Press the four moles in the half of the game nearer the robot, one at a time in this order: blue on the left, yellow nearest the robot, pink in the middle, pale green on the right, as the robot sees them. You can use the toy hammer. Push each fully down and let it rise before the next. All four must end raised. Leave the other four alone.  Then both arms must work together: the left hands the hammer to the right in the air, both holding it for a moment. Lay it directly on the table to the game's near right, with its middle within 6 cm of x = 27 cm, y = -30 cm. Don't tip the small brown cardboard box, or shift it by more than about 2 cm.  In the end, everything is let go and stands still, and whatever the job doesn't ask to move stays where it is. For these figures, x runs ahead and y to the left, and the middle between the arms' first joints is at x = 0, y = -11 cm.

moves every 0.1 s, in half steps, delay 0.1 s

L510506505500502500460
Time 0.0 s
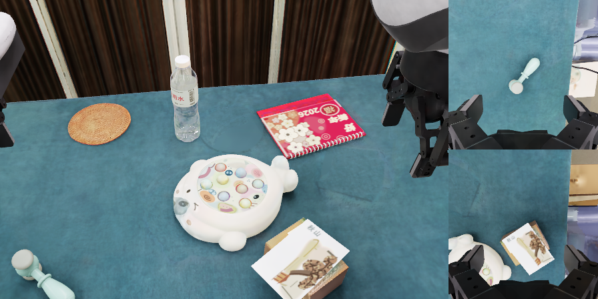C546 R557589336501600499509499400085e565504219 L429589328501600498511498401085e440504212

L519512510500506500460
L538528522500512500460
L549536529500514500460
L544532524500510500460
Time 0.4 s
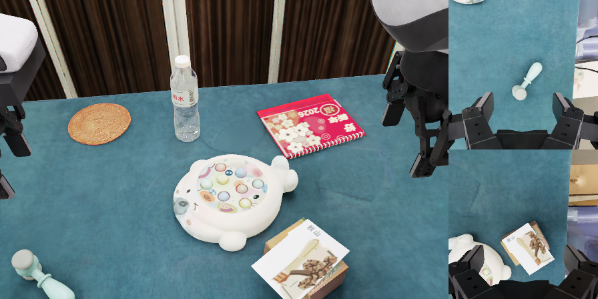C546 R557589336501600499509499400085e565504219 L434592330501600498504498400058e439502214

L542528522500510500460
L546530527502514498460
L557538532500516498466
L555540531500514500476
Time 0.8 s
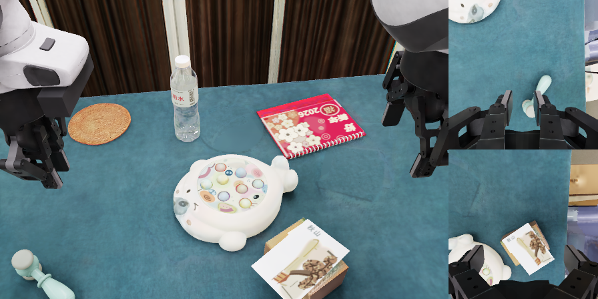C546 R557589336501600499509499400085e565504219 L444599336501600499494499400019e438499222

L551534531500514500486
L553534531500516500500
L553538529500516498500
L555538531500516498500
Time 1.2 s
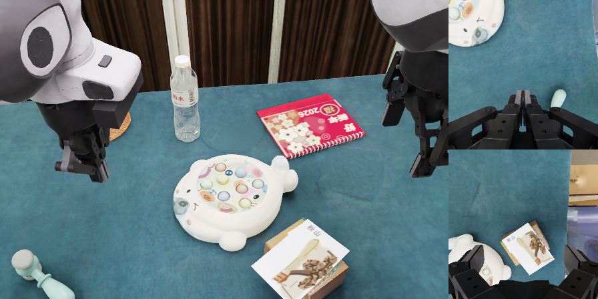C546 R557589336501600499509499400085e565504219 L456607342500600499483499402001e438497234

L553536529500514500500
L553534531500514500499
L553536533502516500499
L551536531502516500499
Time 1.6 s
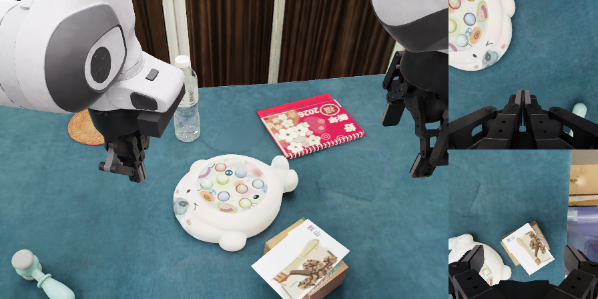C546 R557589336501600499509499400085e565504219 L467614348501600499471499404001e440496247

L553538529500514500499
L553536531500514500499
L553536533500516500499
L553536531500516500499
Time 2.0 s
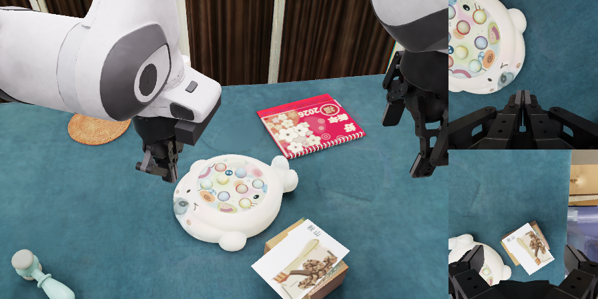C546 R557589336501600499509499400085e565504219 L478622353501600499460500408001e443497259

L553536531500516500499
L549534529500514500499
L530522519500508500499
L523518516500506500499
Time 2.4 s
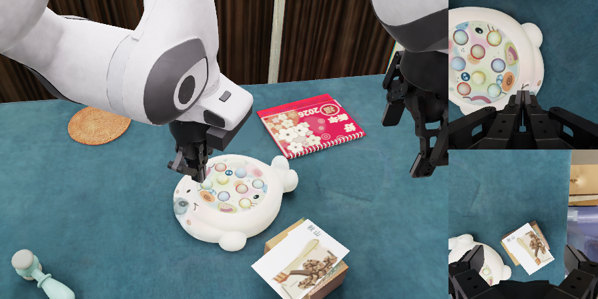C546 R557589336501600499509499400085e565504219 L489629359501600499450500413001e447500271

L523516516502508502499
L529520517500508502499
L525518512500506500499
L515512511
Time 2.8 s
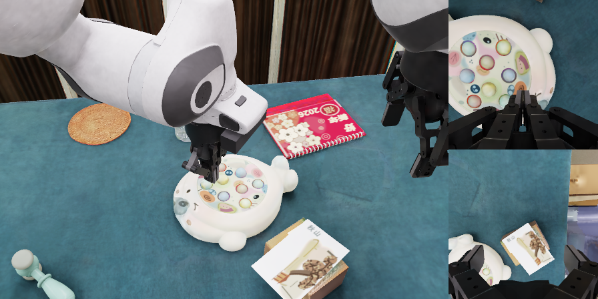C546 R557589336501600499509499400085e565504219 L494633362500600499446500416001e449502277

L511510509500504500499
L510508505
L510506505
L510506505500502500499
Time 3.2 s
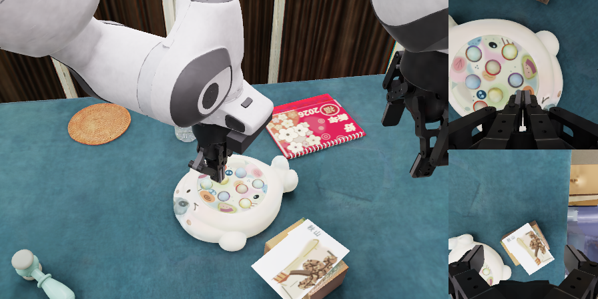C546 R557589336501600499509499400085e565504219 L496634363501600499444500417001e450503279

L511510507
L513512509500504500499
L507506507
hold
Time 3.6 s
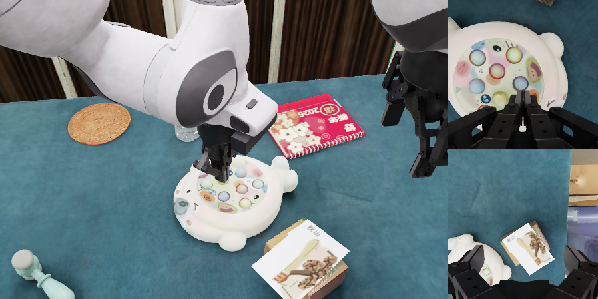C546 R557589336501600499509499400085e565504219 L498636364501600499442500418001e450504281

hold
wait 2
L498512500
L498524502
L500536504
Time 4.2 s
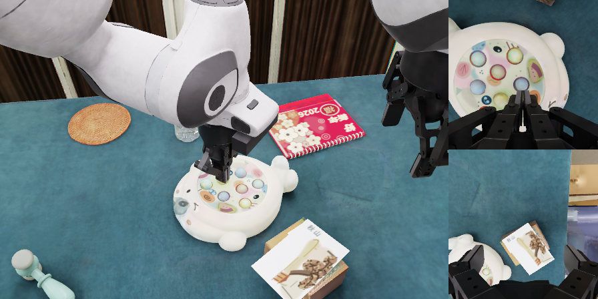C546 R557589336501600499509499400085e565504219 L498637364500600499442500419001e451505282

L501540506
L502536504
L502530504
L502524504
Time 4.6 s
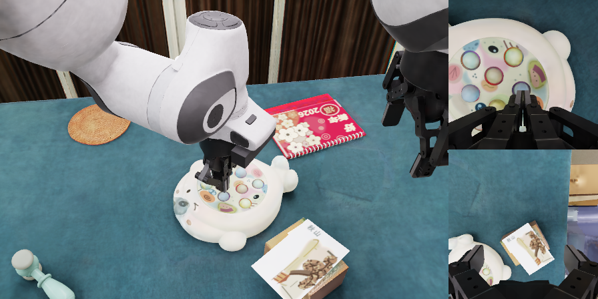C546 R557589336501600499509499400085e565504219 L498644365501600499442500419001e452508287

L502520504
L502518502
L500512502
L500508502
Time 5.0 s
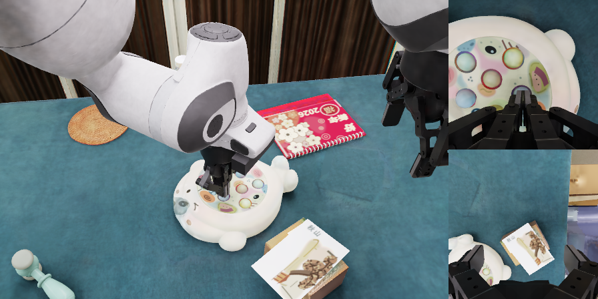C546 R557589336501600499509499400085e565504219 L498648365501600499442500419001e452509289

L500508502
L502510500
L502510500
L502508502
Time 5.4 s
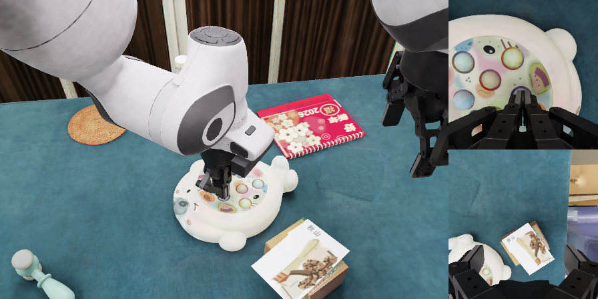C546 R557589336501600499509499400085e565504219 L498649365501600499442500419001e452510290

L502508502
L502508502
L502510502
L502510502
L502510502
L502510502
L502510502
L502510502
L502510502
L502510502
L502510502
L502510502
L502510502
L502510502
L502510502
L502510502
L502494502
L504478500
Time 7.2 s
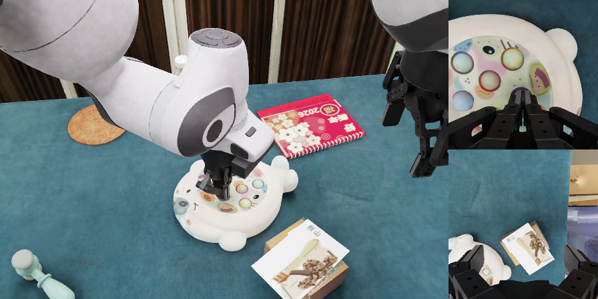C546 R557589336501600499509499400085e565504219 L498650365500600499442500419001e453510290

L521472492
L536474481
L548496477
L548508481
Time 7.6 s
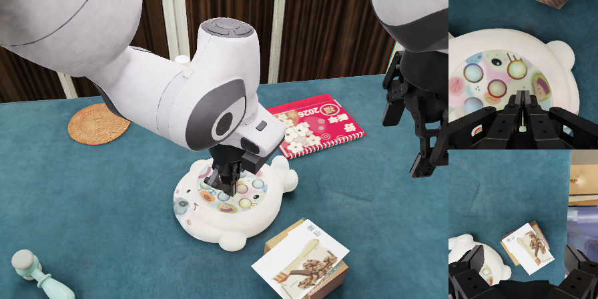C546 R557589336501600499509499400085e565504219 L503645363500600500442500419001e453508288

L529516491
L514522497
L500520502
L500514502
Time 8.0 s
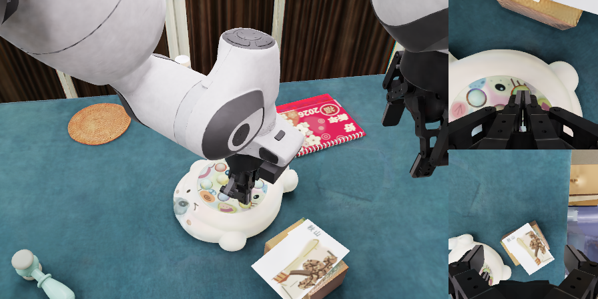C546 R557589336501600499509499400085e565504219 L508648360500600499442500419001e456510289

L502508502
L502506502
L502508502
L502508502
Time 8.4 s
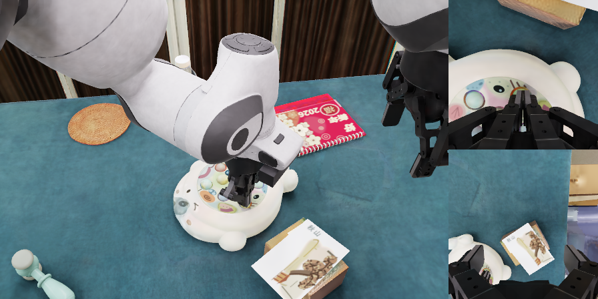C546 R557589336501600499509499400085e565504219 L508650360500600499442500419001e456510290

L502508502
L502508502
L502492502
L502478504
L498472518
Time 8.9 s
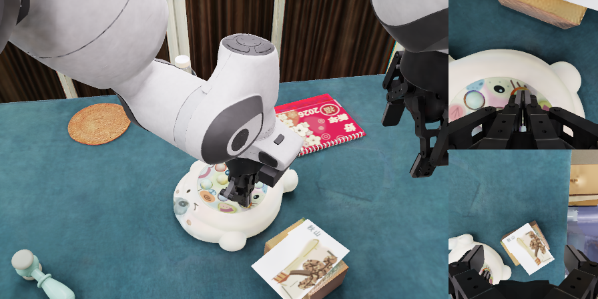C546 R557589336501600499509499400085e565504219 L508649361500600500442500419001e456510290

L495476530
L494496540
L496510540
L499520526
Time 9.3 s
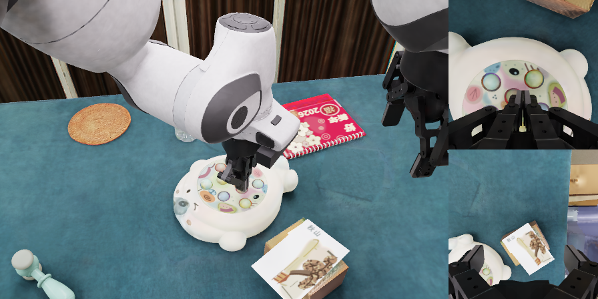C546 R557589336501600499509499400085e565504219 L507645367500600500442500418001e455510290

L501522512
L500516502
L502512502
L502508502
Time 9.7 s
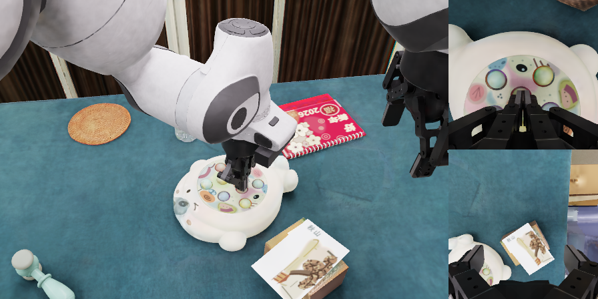C546 R557589336501600499509499400085e565504219 L507649369501600499442500419001e456513294

L502510502
L502510502
L502508502
L502508502
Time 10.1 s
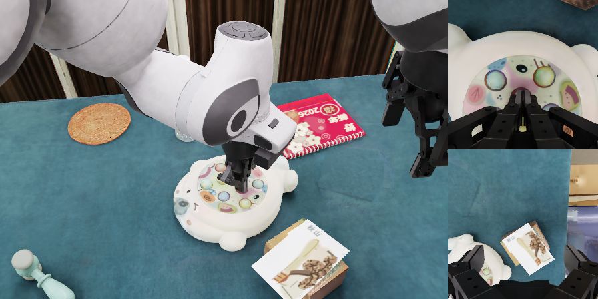C546 R557589336501600499509499400085e565504219 L507650369500600499442500419001e456513294

L502508502
L502494502
L504478504
L517472508
L529476507
L539496510
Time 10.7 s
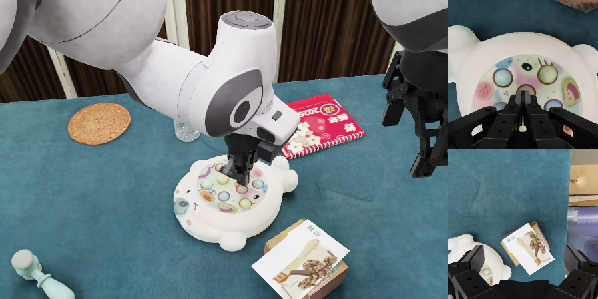C546 R557589336501600499509499400085e565504219 L509646370500600500442500419001e456513293

L539510512
L525518512
L511520507
L500518502
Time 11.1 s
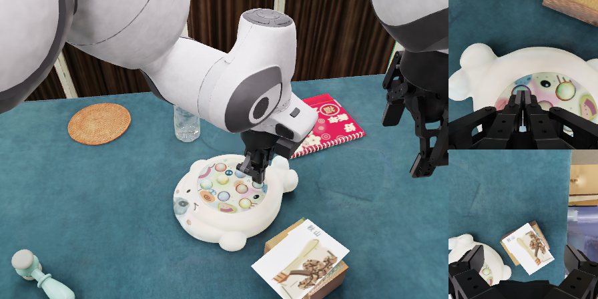C546 R557589336501600499509499400085e565504219 L516647372501600499442500419001e459515296

L500514502
L502510502
L502508502
L502508502
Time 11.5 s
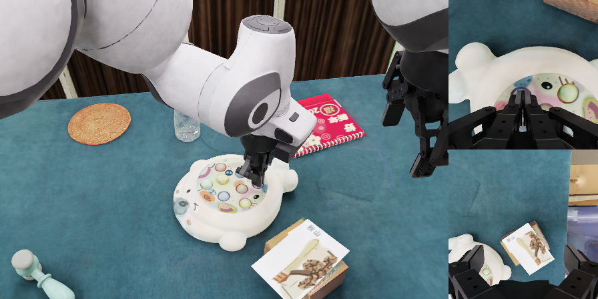C546 R557589336501600499509499400085e565504219 L515649372500600499442500419001e459517297

L502508502
L502506502
L502508502
L502490502
L502472502
L484446494
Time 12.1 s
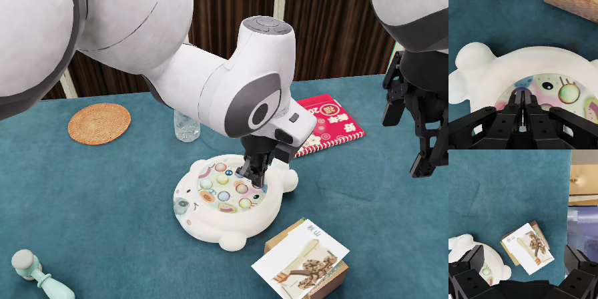C546 R557589336501600499509499400085e565504219 L516649373500600500442500419001e459516296

L467430487
L444454478496500496499
L436486474495500493499
L432506473495500493499
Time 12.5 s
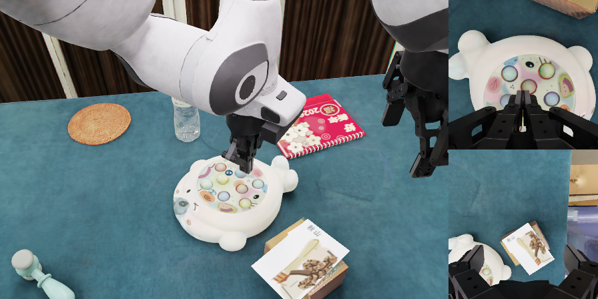C546 R557589336501600499509499400085e565504219 L507638370501600498442499418001e454509289

L461502484
L461492484500500496499
L452496479499500494499
L428500475497500494499
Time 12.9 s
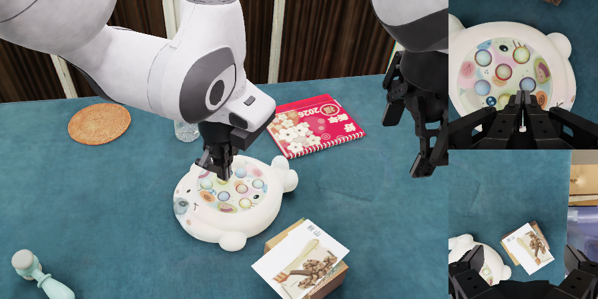C546 R557589336501600499509499400085e565504219 L497638366504600497442500418001e450506285

L449498483
L464496482498500496499
L454498479499500494499
L428498475497500494499
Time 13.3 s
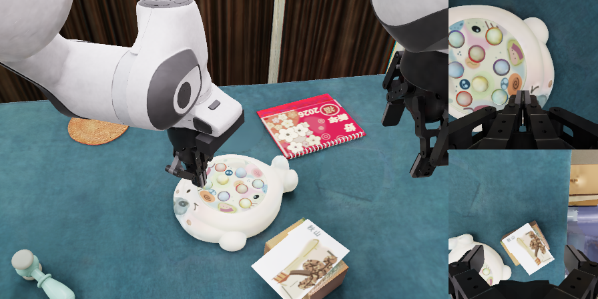C546 R557589336501600499509499400085e565504219 L486637362507600495442500418001e446503280

L447498485
L461496484498502496499
L454498479496502496499
L428496475497500494499
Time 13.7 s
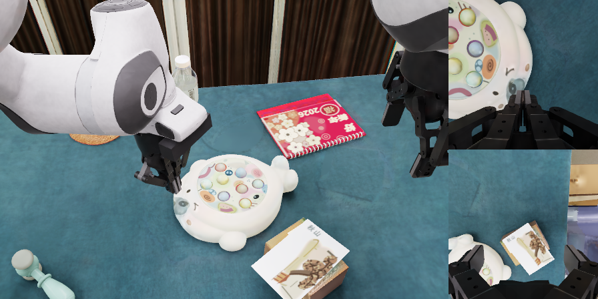C546 R557589336501600499509499400085e565504219 L474637359510599493442500419001e443501275

L449496483
L460496482498500496499
L452498479496500496499
L428496477496500496499
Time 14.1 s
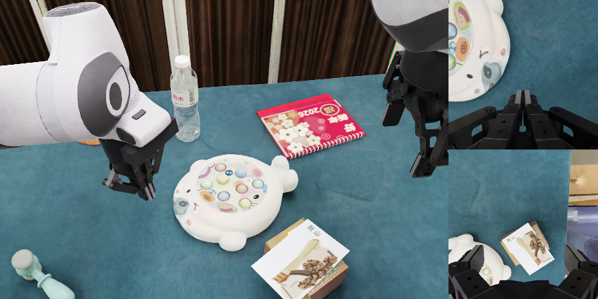C546 R557589336501600499509499400085e565504219 L463637355512599491442500418001e441499271

L449496483
L462496482498500496499
L452498481497500494499
L426496477497500494499
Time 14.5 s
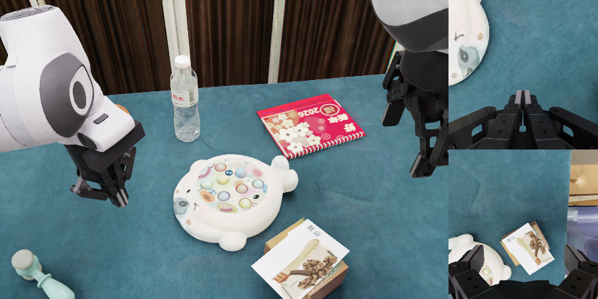C546 R557589336501600499509499400085e565504219 L451636351515598489442500418001e439498267

L449496483
L464496482498500496499
L454498481
L428498477497500494499
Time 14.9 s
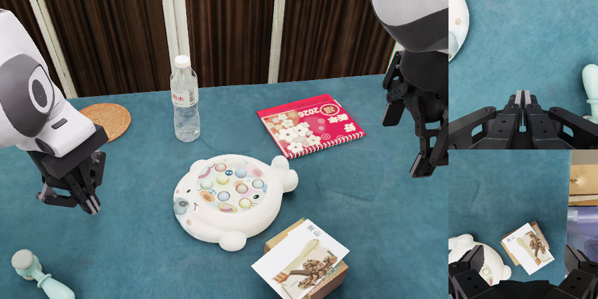C546 R557589336501600499509499400085e565504219 L440636347518598487443500418001e437498265

L449496483
L459496484498502496499
L451496483498502498499
L426496475496500496499
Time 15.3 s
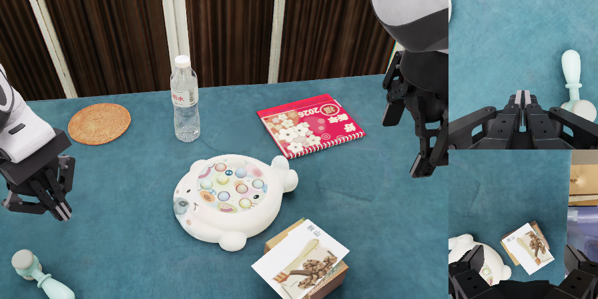C546 R557589336501600499509499400085e565504219 L429635343521597486442500418001e435497263

L447498483
L463496488498500496499
L465498489
L453498485496500498499
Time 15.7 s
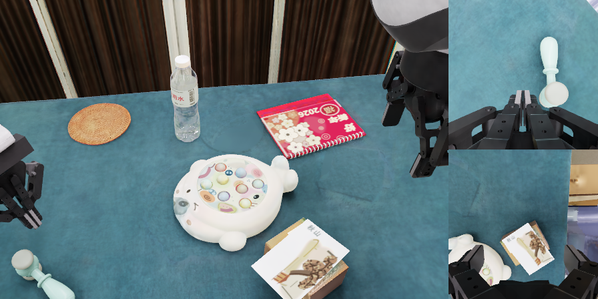C546 R557589336501600499509499400085e565504219 L418635340523596485443501418001e432497263

L461498488
L476500494498502498499
L480500494
L481500492
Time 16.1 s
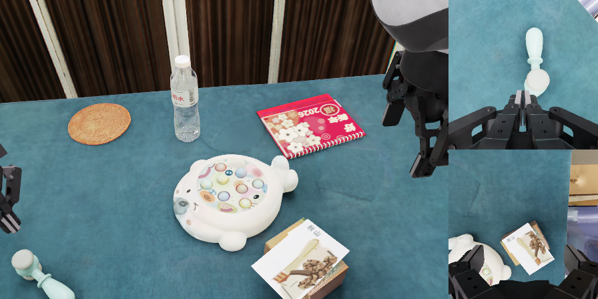C546 R557589336501600499509499400085e565504219 L411634337524596483442500418001e431497263

L484500496498500498499
L486500497
L484500496
L486500497
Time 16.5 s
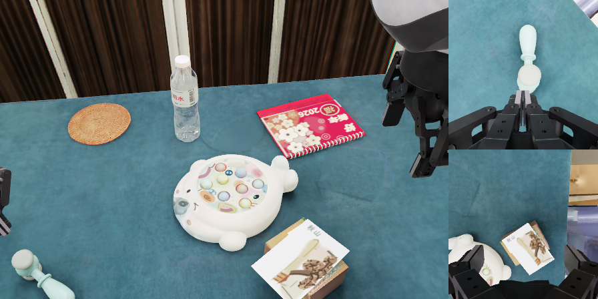C546 R557589336501600499509499400085e565504219 L407634336525595483443500418001e430498263

L488500497
L492500499
hold
hold
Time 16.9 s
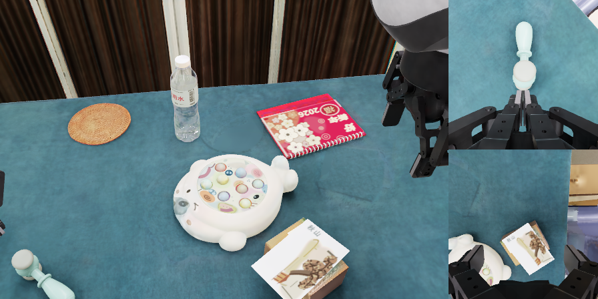C546 R557589336501600499509499400085e565504219 L405634335525595483443500418001e429498263

hold
hold
hold
hold
L504508496500500498540
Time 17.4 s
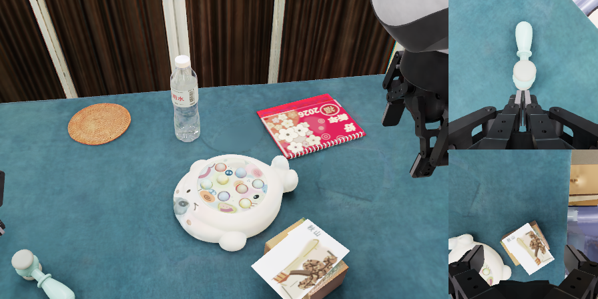C546 R557589336501600499509499400085e565504219 L405634336525595482442500418001e429498264

L507516495500500498540
L509526493500500500540
L509530495500500500540
L513532493500500500540
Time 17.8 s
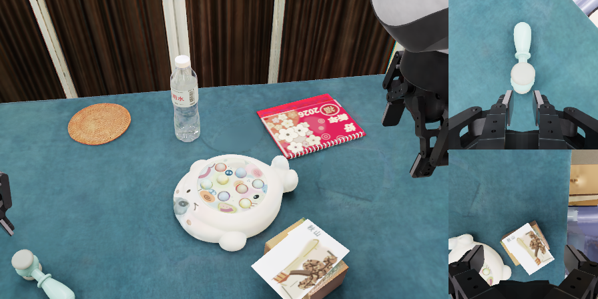C546 R557589336501600499509499400085e565504219 L406637334526595482442500418027e429498265

L511532493502500500531
L513540491502500500522
L515546491502498500513
L510534497
